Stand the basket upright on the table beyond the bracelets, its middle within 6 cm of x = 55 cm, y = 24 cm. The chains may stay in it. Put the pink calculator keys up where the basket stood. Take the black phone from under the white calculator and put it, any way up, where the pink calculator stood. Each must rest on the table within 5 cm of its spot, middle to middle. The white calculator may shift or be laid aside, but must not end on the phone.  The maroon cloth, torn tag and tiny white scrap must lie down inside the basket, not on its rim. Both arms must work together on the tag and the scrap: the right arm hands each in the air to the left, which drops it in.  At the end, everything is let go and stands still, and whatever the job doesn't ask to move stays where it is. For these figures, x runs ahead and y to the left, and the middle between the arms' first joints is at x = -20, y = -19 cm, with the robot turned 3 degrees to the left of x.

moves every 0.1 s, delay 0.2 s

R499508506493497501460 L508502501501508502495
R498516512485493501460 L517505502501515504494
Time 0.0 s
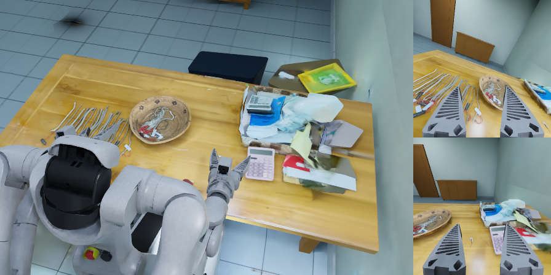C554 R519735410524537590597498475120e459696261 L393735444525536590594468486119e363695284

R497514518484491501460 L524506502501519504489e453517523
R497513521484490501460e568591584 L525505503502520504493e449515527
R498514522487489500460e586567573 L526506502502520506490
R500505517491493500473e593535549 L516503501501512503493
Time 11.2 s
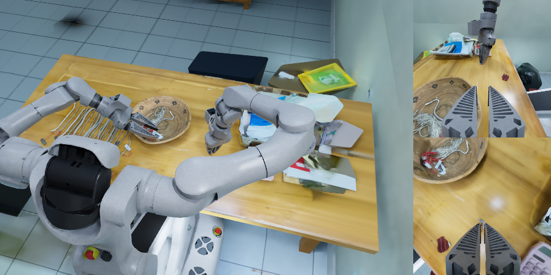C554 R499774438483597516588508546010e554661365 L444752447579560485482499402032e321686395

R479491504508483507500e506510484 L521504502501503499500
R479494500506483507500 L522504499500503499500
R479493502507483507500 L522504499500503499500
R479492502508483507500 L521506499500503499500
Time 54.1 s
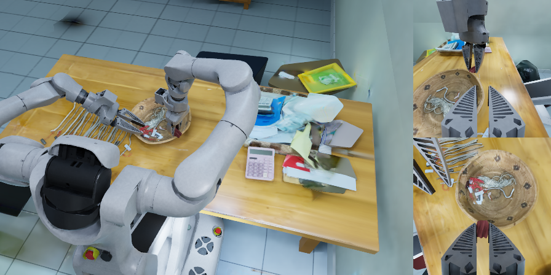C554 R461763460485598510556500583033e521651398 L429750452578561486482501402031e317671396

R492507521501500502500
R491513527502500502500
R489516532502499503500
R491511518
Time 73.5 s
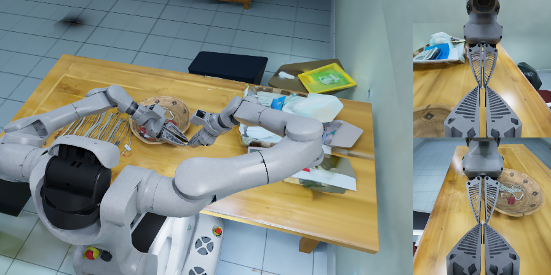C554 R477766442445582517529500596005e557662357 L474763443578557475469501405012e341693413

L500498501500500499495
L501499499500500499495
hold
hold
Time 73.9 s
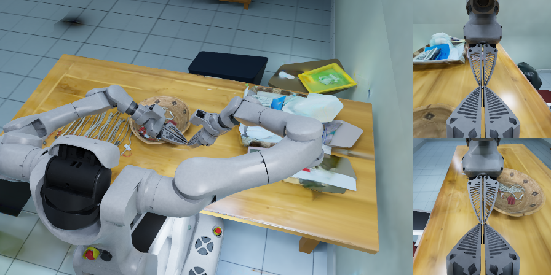C554 R477766442445582517529500596005e557662357 L474763443578557475469501405004e341692413

hold
L501500499499501500509
hold
L500499500
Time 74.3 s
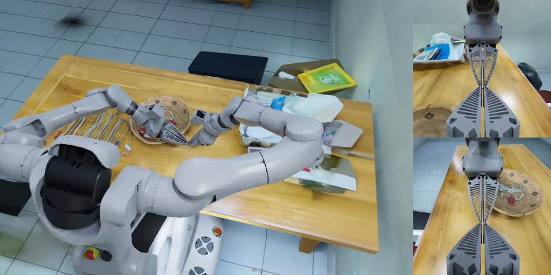C554 R477766442445582517529500596005e557662357 L474763443578557475469501405004e341692413

hold
hold
R499500500500500500531
R499500500500500500531
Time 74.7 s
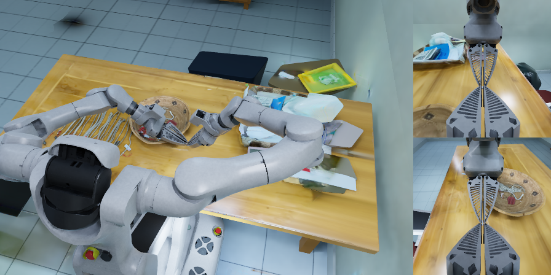C554 R477766442445582517529500596005e557662357 L474763443578557474469500405004e341692414

R500500500500500500518
hold
hold
hold
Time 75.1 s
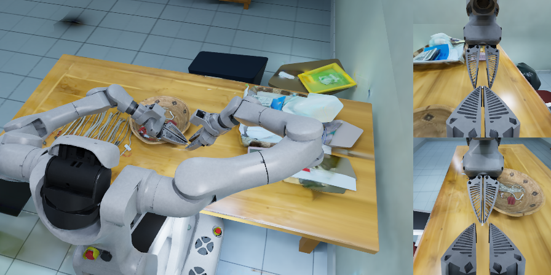C554 R477766442445582517529500596036e557662356 L474763443578557474468500405004e341692414

hold
R512504497499505500507 L489495508
R524507495498509499507 L477489516
R529508494497511499500 L474486521
R523504497498510499507 L477493526
R519502498498509499507 L479497531
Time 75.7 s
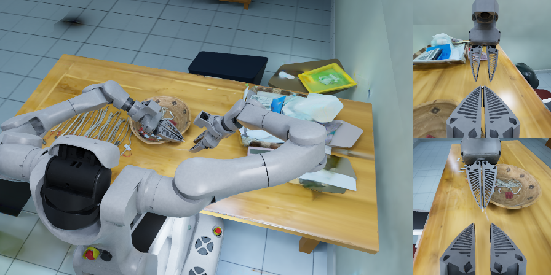C554 R482768441448583520537501593042e558662353 L468760446578557473468500405004e340690414

R517500498498509499500 L481498533
R517500498498509498507 L482499533
R517501497498509498506 L482501534
R517501497498508499500 L483501533e513486515
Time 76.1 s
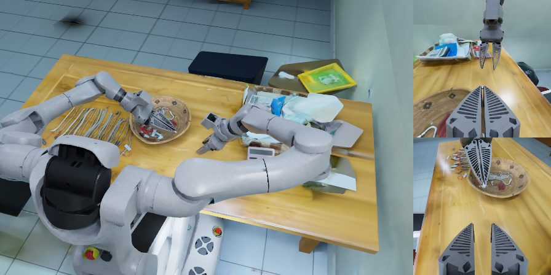C554 R490769440452584524548503588050e559663347 L460759458578557473468499405004e341687416

R517501497498509499507 L483504532502497502500e511485513
R518501498498510499506 L483501537503495502500
R516501497498508499500 L484505531501495502500
R517501497498509499507 L485516524501493505500
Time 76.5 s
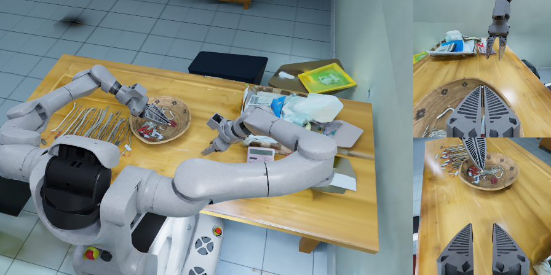C554 R497769439457586528560504580059e560663343 L452761472578559477471500404004e346683421

R519501497498510499507 L486524523502490507500
R516501498498508499500 L487522517501491507500e494494499
R516501498498508499507 L486525514501490507500e493494498
R518500497497510498506 L485522522502488508500
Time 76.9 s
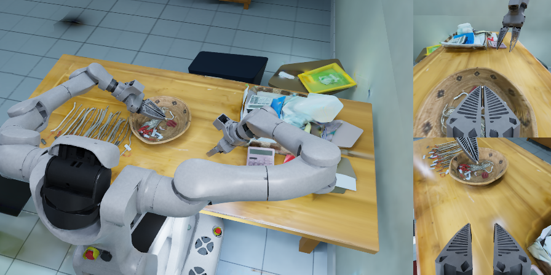C554 R503770438462587530568505573064e560663340 L447767480576564485481500402004e346682421

R515500498498508499500 L487519516501490506500
R517499499499509499507 L493510506501496503529
R522499499498512498506 L497505500500499501529
R520499499498511498509e500495496 L488494494500499501528
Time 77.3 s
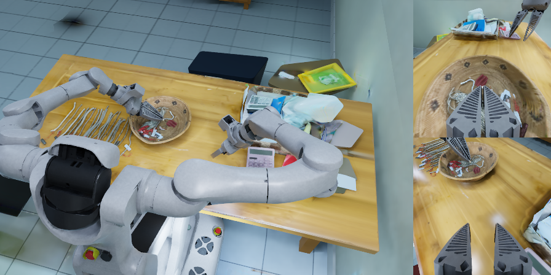C554 R510771436467589531577506564071e560663338 L443775486572570495493500400010e343681420

R517498500499508499507 L477486487500499501514
R517496503499507499500 L471482485500499501507
R512499501499506499500 L477489489
R512500500499506499506 L477489489502501501513
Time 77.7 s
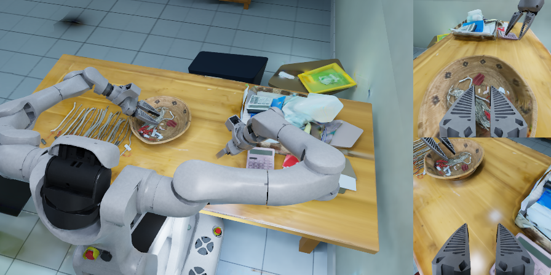C554 R517771435473591532585507552081e560662335 L437770482571570496494500400042e336678417

R514499499499507499506 L474486485503503500512
R517499500498508498500 L471483483504503500507
R512498501499506499500 L480490487
R515499501499508499506 L484498491507506502500
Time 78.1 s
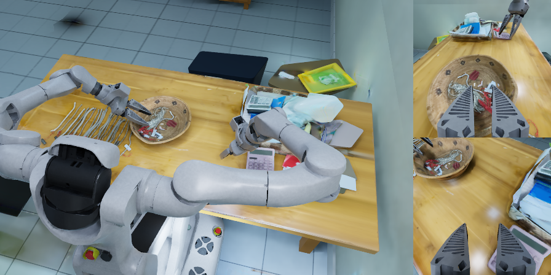C554 R522772434478592532590506543086e560662334 L428763476571570496490504401053e328673411

R521500499498511499506 L485500491512512502500
R526500499498512498510e500494499 L484502491514514502500
R526499499498513498507e500493500 L485504490514514502500
R526494505499513497509 L485504490514514502500
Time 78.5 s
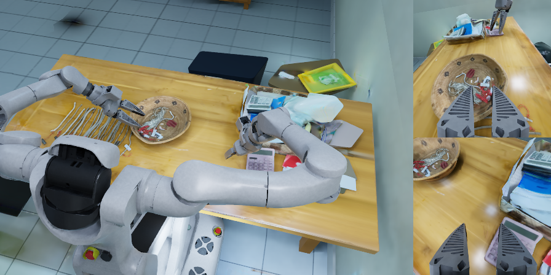C554 R528773432483593532594506533093e560662334 L423762473569572496480515403053e324669407

R525497502498513497507 L486504490514514502500
R525501497497512498509 L486504491514514502500
R525501498497512498507 L486504491514514502500
R523500498498512498515 L487503492513513501500e494501491
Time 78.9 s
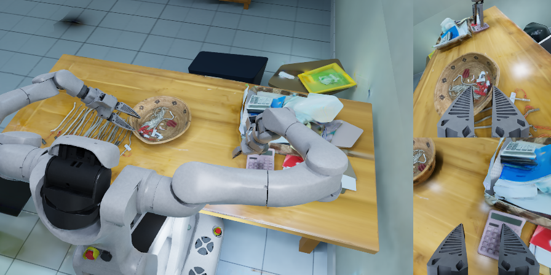C554 R538772432492595531599504514104e560660334 L418763469567574497460533414053e321668404

R520500499498510498512 L489502493511511501500e495503491
R516500500499508499506 L490508489507509501500
R510500502500504499500 L494506493504505501500
R507500501500504500500 L495502498504504501500
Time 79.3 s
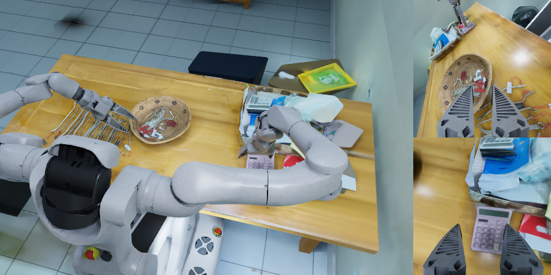C554 R547773430499596528600501498119e560660335 L413764466565576499445546431053e319667401

R508500500499505500500e500492504 L495501498505504501500
R509500500499504499500e500490504 L495501498505504500500
R509494507501503498500 L496502497504504500500
R507497505501503499500 L496502498504503501500
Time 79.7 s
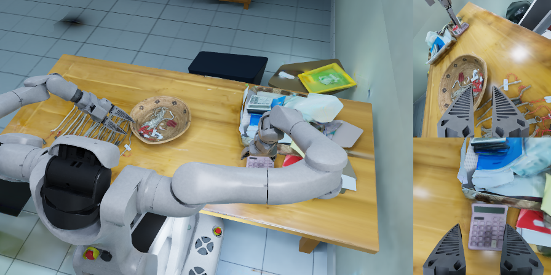C554 R549774429500597526600501494119e560659335 L411765465565576500441549436053e319667400

R507500501500503500500 L496501499504503501500
R507500500499504500500 L496501497503504501500e498506495
R506500500499503500500e500491504 L497501498502503500500e498508495
R503500500e500492502 L498509492
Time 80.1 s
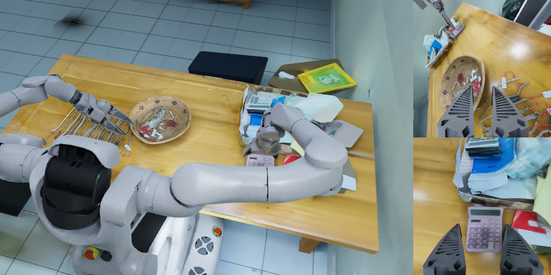C554 R551773430502596526599500490119e560657336 L410764465564577501438553442053e318666399

R502495507 L498505495
R500498504 L499501499
hold
hold
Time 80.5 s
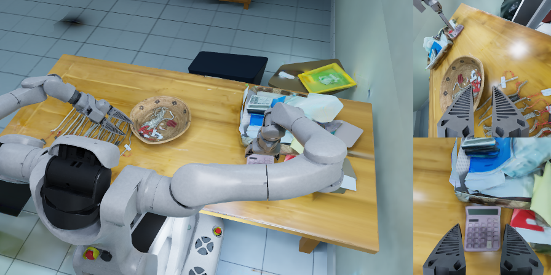C554 R553773430503597525599500488119e560655337 L410765464564577500437553443053e318668399

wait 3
R501506500 L505506501
R501512499500501500500 L510511502
R502517497 L515515502
R503519497500501499500 L516516502
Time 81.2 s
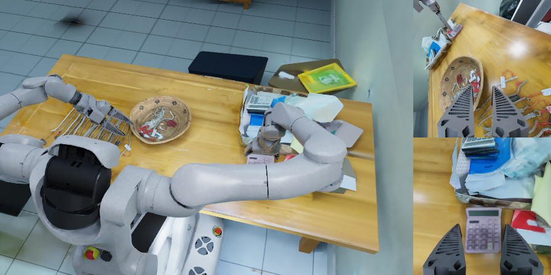C554 R552774431503597526599501487119e560656338 L411767464564577500436553444053e319670399

R502517497 L516516502
R501515497e500496507 L515515502e506519501
R502513498e500494508 L513514502e505519500
R502505505 L511516497
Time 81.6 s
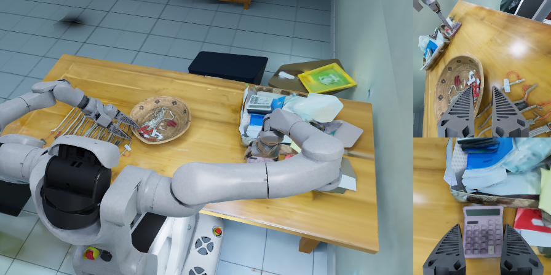C554 R553782428503597525599500486119e560656339 L417772465564577501436554445053e321675401

R500503502500500499494 L506509499500499500494
R500503498499500500494 L503503501500499500494
R500502498499500500488 L501501501500499500488
R500502497500499500488 L500500501500499500488
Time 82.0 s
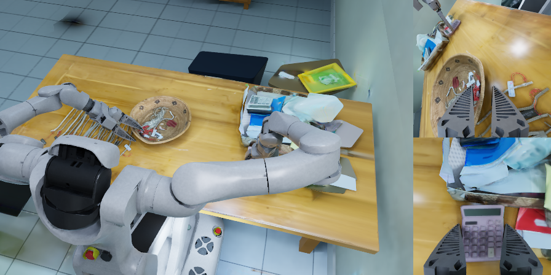C554 R553782430504596526599500486114e560655340 L419776464564577500436553444049e322679401

R499502497500499500488 L500500501500500500488
R499502497499500500494 L500500502500500500488
R500502497499500500494 L501500501500500500488
R500502497499500500494 L500500499500500500488
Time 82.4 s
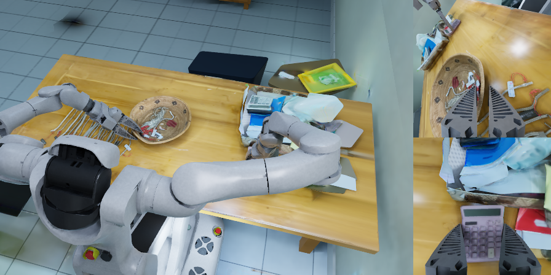C554 R553782431504596526599500486109e560655340 L419777465564577501437553444026e322679401

R500502497499500500504 L500500499500500500489
R500502497 L500501500500500500492
R500502497 L500501500500500500494
R500502497 L500501500500500500494
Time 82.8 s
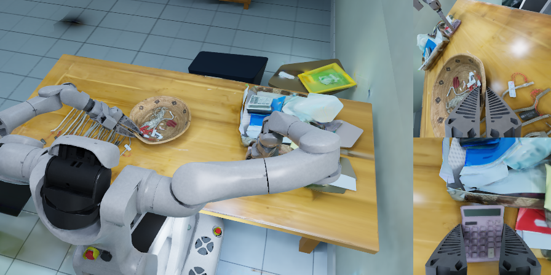C554 R553782431504596526599500486109e560655341 L420776464564577501437553444011e322679401

R500502497 L499501500500500500495
R500502497 L499501500500500500495
R500502497 L499501500500500500495
R500493497 L500490500500500500504
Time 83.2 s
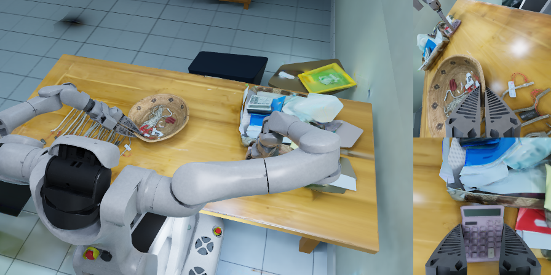C554 R553782431504596526599500486109e560655341 L420776464564577501437553444009e322679401

R500484497 L500480500
R500477501 L501473501
R500476502 L503469503
R501485502 L502479502
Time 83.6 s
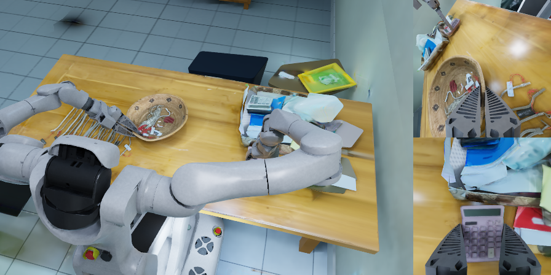C554 R553779429504597525599500486109e560654340 L419773464563578500436552444008e321677401

R501494502 L503489502e499502497
L503494501e500505498
L504499498
L502499499
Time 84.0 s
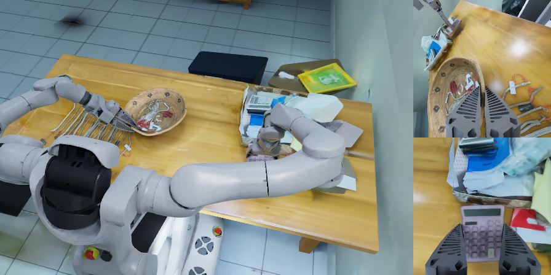C554 R553775430504597525599500486109e560653338 L419767465564577501436553444008e320675400

L502497501
L502496501
L502496501
L502497501
L502498500
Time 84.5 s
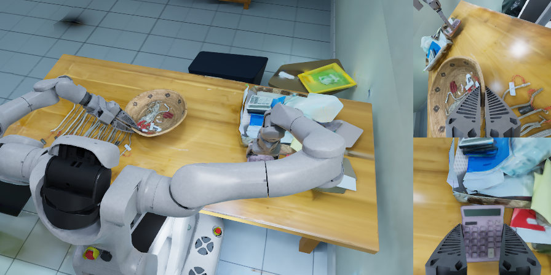C554 R553774430504597525599500486109e560653338 L419767464564577501436553444008e320676399

L502498500
hold
hold
hold
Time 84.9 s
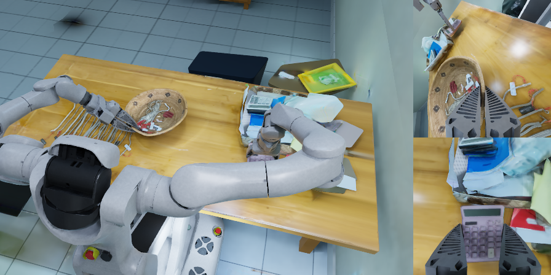C554 R553774430504597525599500486109e560653339 L419767464564577501437553444008e320675399

hold
R485498501 L496497506500497500500
R470497502500499500500 L492495512499494500500
R462496506 L489495516499492501500
R475497505 L491499510500495501500
R475498504 L491500510500495501500
R468498505501499500500 L490500513499493501500e497505494
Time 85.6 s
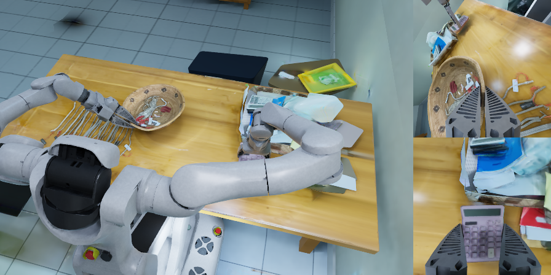C554 R543773430504597525599500486109e560652340 L417764469564577505441553440008e319674399

R461498505 L488498516500492500500e497506493
R474499503 L492506505499495500500
R474499505500498500500 L490509506498495501500
R468498508 L488504514499492501500
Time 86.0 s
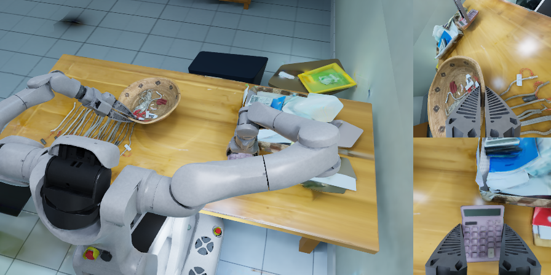C554 R530772431503597525599500487109e559651345 L415763474564576511446554435008e318675397

R462498508 L488502518500491501500
R474500505 L491503511500494501500e499508495
R475501508500498500500 L491503510500495501500e499511495
R469500512 L489510509498493501500
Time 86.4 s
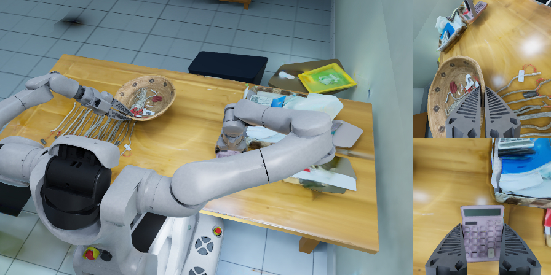C554 R519771434503597525599500488109e558649353 L411761481562576517453554430008e318675396

R464500513 L486510513498492501500
R475501508 L490505511500494501500
R476502510500498500500 L491504511500494500500
R470501516 L489504513500493501500e500509496
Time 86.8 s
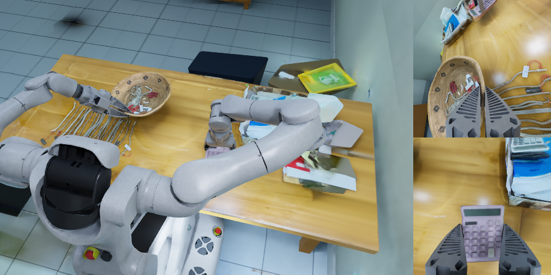C554 R508771438503597525599500489109e554648363 L408763485561577522459553426008e317678394

R467502520 L486504516500491501500e500511496
R478503513 L491509507499494501500
R479503514501498500500 L491509507499495501500
R473502520e480496528 L489504514500493501500
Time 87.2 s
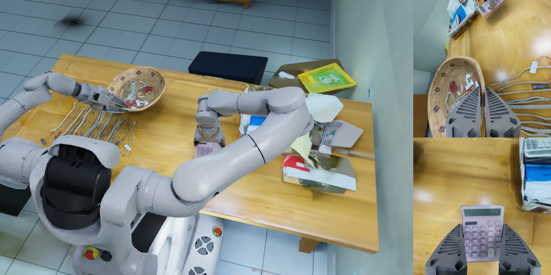C554 R498771443503597525600500490109e550648371 L405763490559576527466554423008e317679393

R468502523e474496532 L486504518500492501500
R478501517 L490503512500495501500
R478501518 L490503513500494501500
R473502521500499500500 L488503516500492501500e502508499
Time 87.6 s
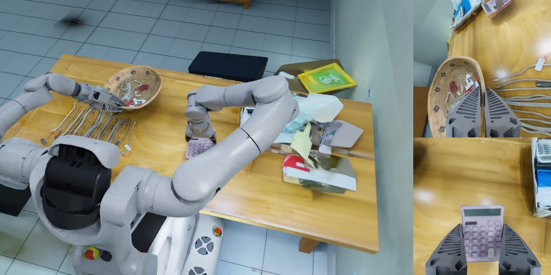C554 R489771450503597526600500491109e543647381 L402764495556577531472553420008e318680393

R469503524 L487503518500491501500e502509499
R478503514 L492506509499495501500
R478503514 L490507509499495501500
R473503519500498500500 L488504514500493501500
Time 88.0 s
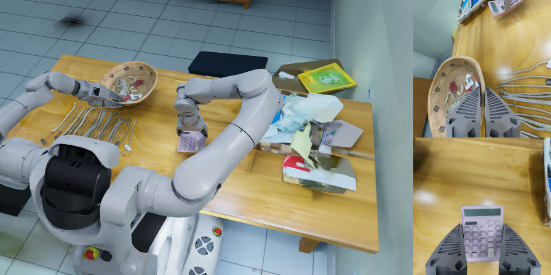C554 R480771459503596526600500492109e535649389 L399763501553576536480553418008e318682393

R469503523 L486504517500492501500
R477503514 L490503512500494501500
R477503514 L490503513501494501500
R472503519499499500500 L488504515501493501500
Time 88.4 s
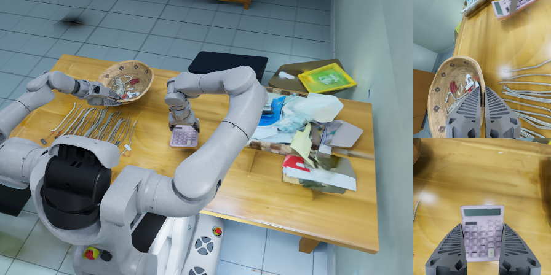C554 R471772467503596527600499493109e525652396 L396765506550577540488552416008e319684394

R468503523 L487504517500492501500
R477503514 L490504512500495501500
R476504513500498501500 L492505511500496501500
R471504519 L491510511500496501500
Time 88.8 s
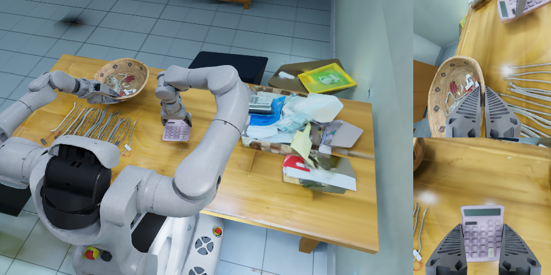C554 R462772475503597526600499494109e514656401 L393765511546577545495553415008e320685395

R466504522 L490511513500496501500
R476504512e475521504 L492507509
R478510509e476524502 L493508508501498501500
R483516511 L493511508
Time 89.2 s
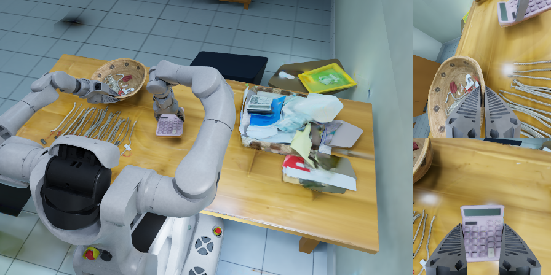C554 R452772483501596526600500495109e503662403 L390768515544577546498552415008e322687396

R480515511 L493512507500498501500
R483510507 L494507507
R486510504 L495508505
R489511504 L495508504
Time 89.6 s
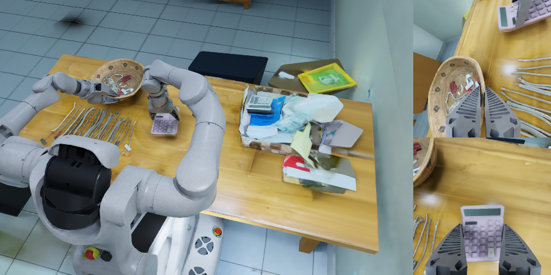C554 R448777487502597526600499495109e494670404 L389772517543577547500552415008e323688397

R490511503e480519495 L496508503
R492510502e481518495 L496506503
R494510499 L497506503
R494508500 L496505503
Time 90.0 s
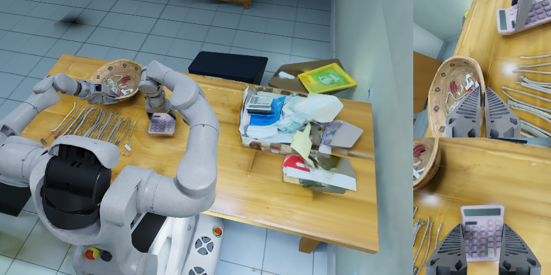C554 R445779489502596527600500495109e488674403 L388774518543577547500552415008e324689398

R493506501 L496505502
R494506501 L496505502
R495507501 L497505502
R496506500 L497505501
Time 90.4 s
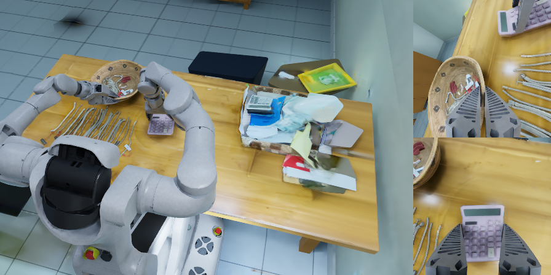C554 R443781490501597526600500495109e482678401 L388775519543577548501553415008e325689399

R496504499500498500514e485508495 L496504500500500502529
R498503499500498500512e490505496 L496504500500500502529
R501507495498500500509 L496505499500500501518
R501504498 L497503499
